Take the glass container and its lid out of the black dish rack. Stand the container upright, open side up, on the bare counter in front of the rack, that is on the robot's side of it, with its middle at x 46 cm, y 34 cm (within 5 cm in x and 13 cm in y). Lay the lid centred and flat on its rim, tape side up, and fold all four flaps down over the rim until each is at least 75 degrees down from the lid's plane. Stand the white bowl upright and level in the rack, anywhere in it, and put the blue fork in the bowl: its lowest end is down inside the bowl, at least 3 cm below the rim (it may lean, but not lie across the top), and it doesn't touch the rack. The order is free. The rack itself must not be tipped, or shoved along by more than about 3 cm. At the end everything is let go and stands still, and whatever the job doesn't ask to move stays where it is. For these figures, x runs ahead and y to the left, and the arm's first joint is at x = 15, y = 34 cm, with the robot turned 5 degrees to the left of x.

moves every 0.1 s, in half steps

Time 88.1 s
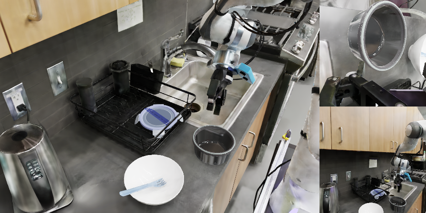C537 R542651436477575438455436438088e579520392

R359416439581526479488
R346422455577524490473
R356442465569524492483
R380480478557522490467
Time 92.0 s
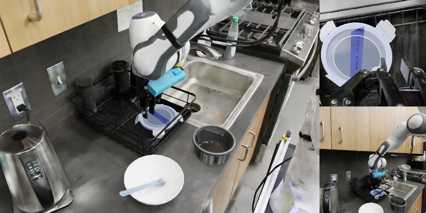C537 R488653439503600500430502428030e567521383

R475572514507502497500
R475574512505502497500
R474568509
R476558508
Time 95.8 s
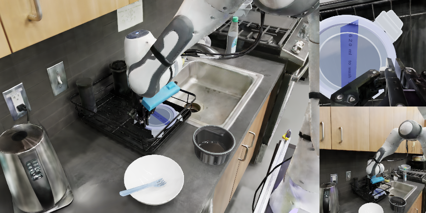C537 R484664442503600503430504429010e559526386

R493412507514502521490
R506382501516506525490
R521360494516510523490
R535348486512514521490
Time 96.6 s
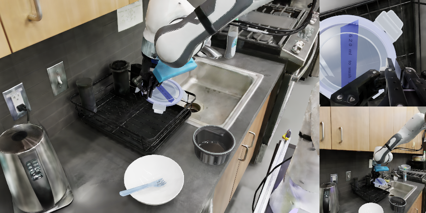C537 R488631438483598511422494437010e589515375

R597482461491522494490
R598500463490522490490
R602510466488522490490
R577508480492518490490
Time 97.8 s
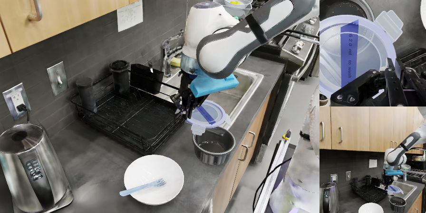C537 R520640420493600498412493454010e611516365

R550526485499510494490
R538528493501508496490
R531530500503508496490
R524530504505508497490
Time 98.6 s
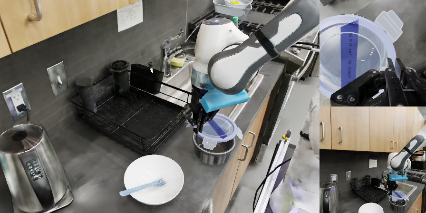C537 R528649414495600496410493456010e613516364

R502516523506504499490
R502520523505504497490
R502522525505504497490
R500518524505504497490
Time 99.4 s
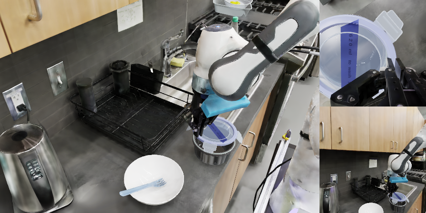C537 R528652414494600496410493457010e611516365

R498502524505504497490
R498502522
R497500518
R495498513
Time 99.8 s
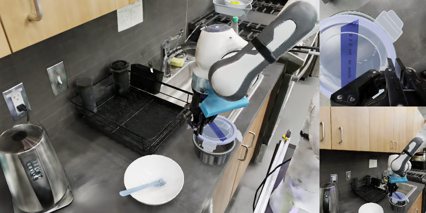C537 R528652416495600498409495458010e610515366

R497498507
R497498504
hold
hold
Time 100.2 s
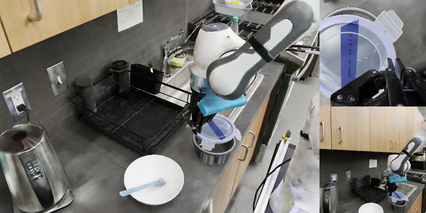C537 R528652417496600499409495458010e608515367

R503498496
R503498496
R503498496
R503498496
R503498496
R503498496
R503498496
R504512491
R507524485499500496490
R507526485
R505532485
R501532486
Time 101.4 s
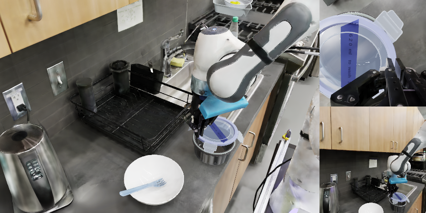C537 R530655416498600497409497458010e607515367

R496532487
R494528489502500500490
R492528490
R491528492
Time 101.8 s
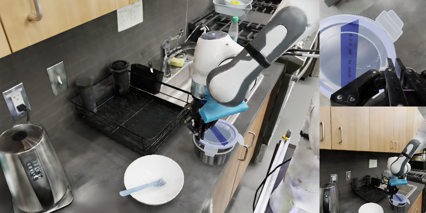C537 R530658415499600497409498458010e604515368

R491524492
R491524492
R491524492
R491522492
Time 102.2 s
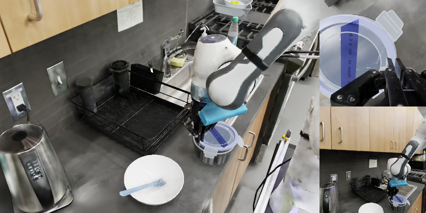C537 R530659415499600498409498458010e602514369

R491518492
R491514492
R491510492
R489508492
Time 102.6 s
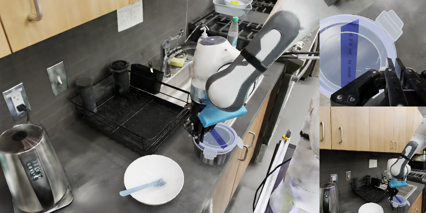C537 R530661415499600498409498458010e601514370

R493508493
R495506495
R496504497
hold
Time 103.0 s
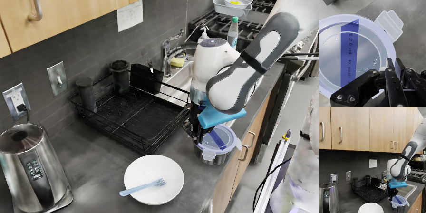C537 R529661415498600499409498458010e600514371

hold
hold
hold
hold
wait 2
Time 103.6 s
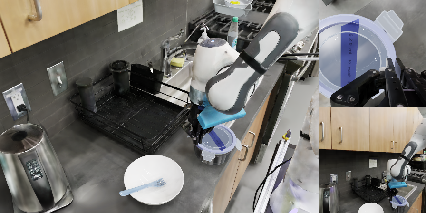C537 R529661415498600498409497459010e600514371

hold
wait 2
R502502498498498498514
R502502498498498498514
R502502498498498498514
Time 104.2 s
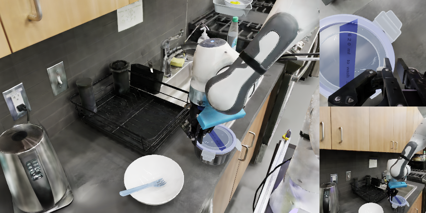C537 R528661414497600498409497458021e600514371

R506502501498498498506
R507502503
R507502503
R507502503
R507502503
R507502503
R507502503
R507502503
R507484503
R507466503
R512462492499514494500
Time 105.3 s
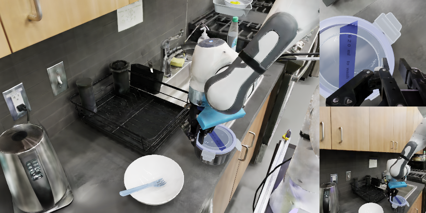C537 R528661414499600498409498458024e600514371

R511458484501528492500
R506460477503542493492
R505464471506550491492
R508470469506554491490
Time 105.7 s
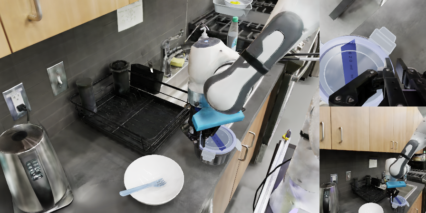C537 R530660408505600496403504475015e601514368

R510474467506556491500
R512476468508558491493
R514476468508558489495
R516476468508558489492
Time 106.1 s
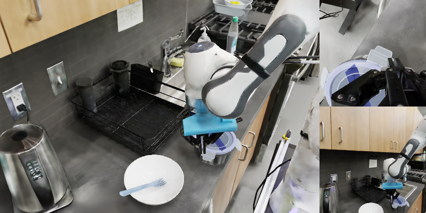C537 R532660402511599495401512502007e601514365

R516476468508558489500
R516478470508556491493
R513482474508556491500
R510492488507540495500
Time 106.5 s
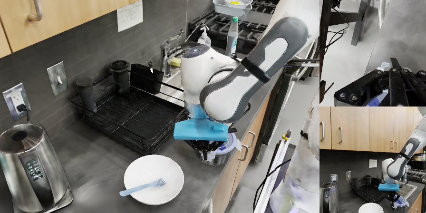C537 R533660396516598493405518527000e601514363

R508500499507526497500
R507506507504516499500
R504506511504510501500
R498502512506508503500
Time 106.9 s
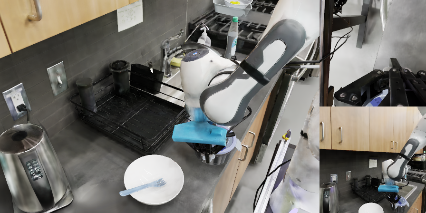C537 R535661395518598492408520533000e600514363

R494496513505506505500
R492498513505506505500
R494500513505504505500
R493502515505504505500
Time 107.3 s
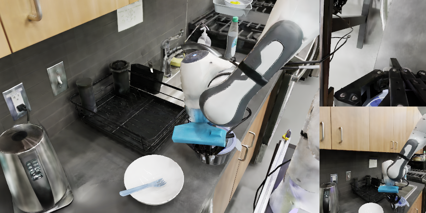C537 R535663395519598491408521534000e598514364

R493504517507504505500
R495504517507504505500
R496504520507504505500
R497500518505504505500
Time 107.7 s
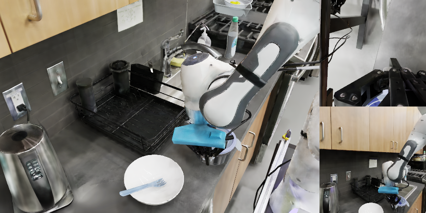C537 R535665395518598491408520534000e596514365

R495496517505504505500
R493494517507502505500
R493492517507502505500
R493492517507502505500
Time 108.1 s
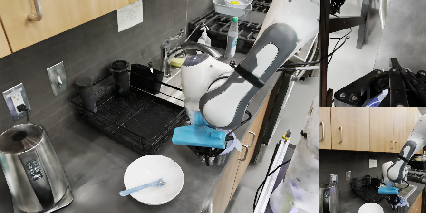C537 R535665396518598491408520535000e596514365

R493490515507502505500
R495492513506502503500
R498492510
R501492508
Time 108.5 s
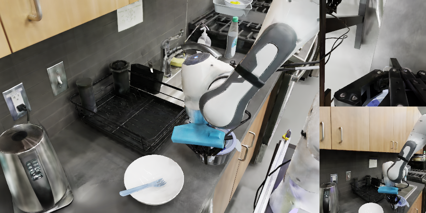C537 R535665397517598492408518536000e596514365

R501492506
R502494502
R502496500
R504498499
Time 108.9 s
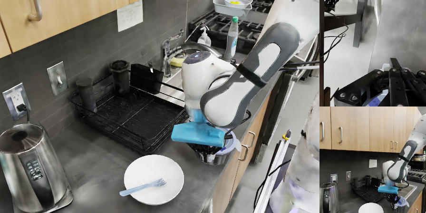C537 R534664398516599494408517536000e597514364

R505500497
R505500497
hold
hold
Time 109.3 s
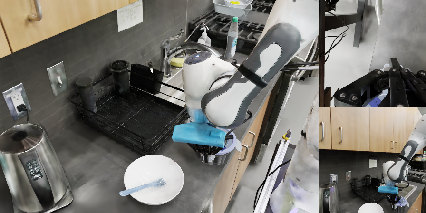C537 R535664398516599494408517536000e597514364

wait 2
R501506504
R502512509
R506518513
R505522515
R503524515
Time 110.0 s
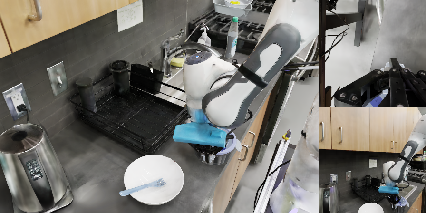C537 R536665398517598494408518536000e597514364

R501526514
R499530514
R499528514
R499530514
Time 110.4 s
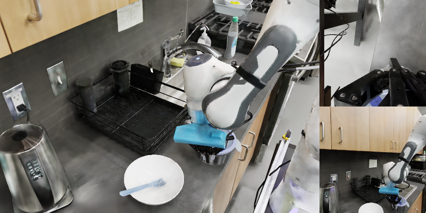C537 R536666399517598494409518536000e595514365

R499530516
R499526514
R498522512
R496518509
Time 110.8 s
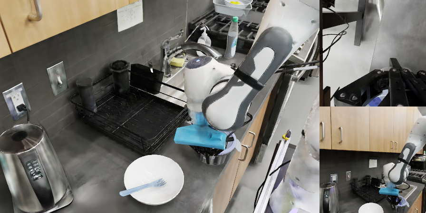C537 R537668400517598494409518537000e593514367

R494514509
R494514509
R494512509
R496512509
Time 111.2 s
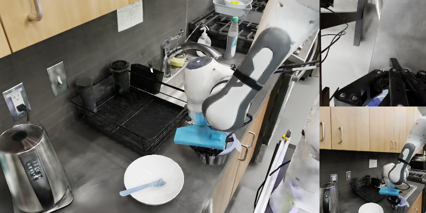C537 R537669400517598494409518537000e592514368

R497508507
R497504506
R495500503
R495498503
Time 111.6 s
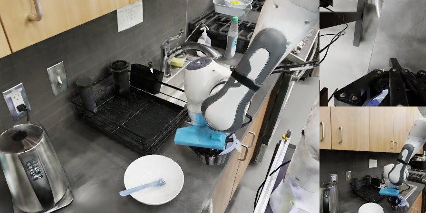C537 R537670401517598493408518536000e590514369

R496498501
hold
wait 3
R498486489
R493474480
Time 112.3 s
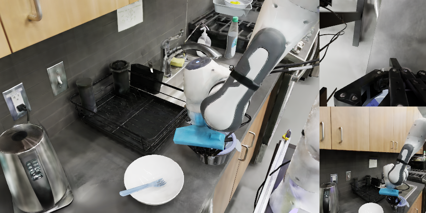C537 R536670401516598494408517536000e591514369

R495440483
R499406484
R510412512501502504500
R522430537502502511500
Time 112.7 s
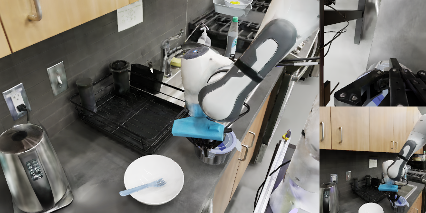C537 R535661403517598495408517536000e597514365

R533456551502502511500
R545478563501502508500
R552492569503500507500
R549496566503500507500
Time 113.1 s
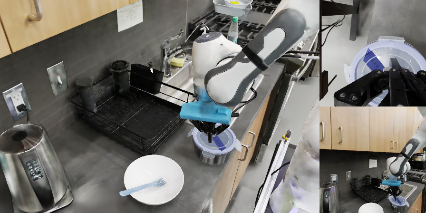C537 R540658415512599495408513537000e602515362

R542498571504500509500
R539498574504498511500
R535500572504498511500
R535502576502498511500
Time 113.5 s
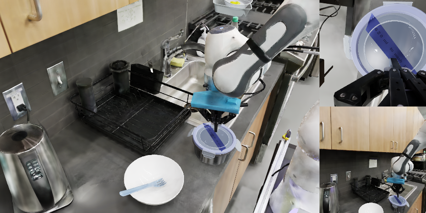C537 R546657427507600497407508537000e603515363

R532502579502500509500
R528504580502500509500
R527506584503500507500
R529510585503498507500
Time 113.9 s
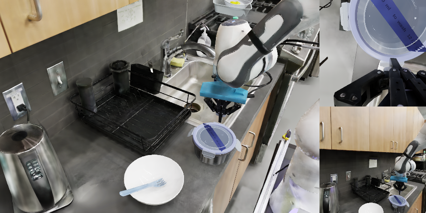C537 R552657439502600499407503537000e602514367

R522510569503498507500
R511522539
R498534512
R491530496
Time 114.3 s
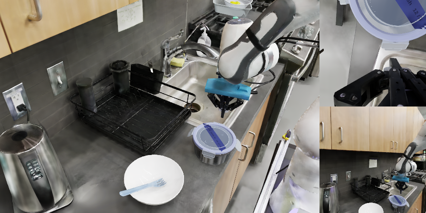C537 R555659446501600500407501536000e599514372

R487522492
R488512490
R485504491
R484510489
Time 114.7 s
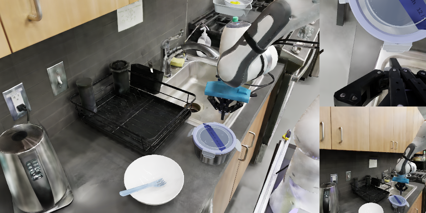C537 R555661446501600500407501536000e597514374

R483518485
R483526481
R484534477
R486534475
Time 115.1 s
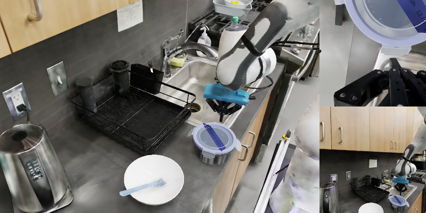C537 R554664445501600501407501536000e595515376

R486532475
R488524479
R488520479
R488520477
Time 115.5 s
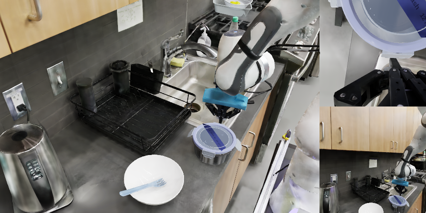C537 R554667445501600501407501536000e593515379

R488518477
R488520477
R488520477
R490516478
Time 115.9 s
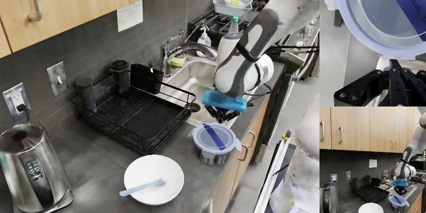C537 R553669444501600501407501536000e591515380

R490512480
R491508480
R491504482
R491504482
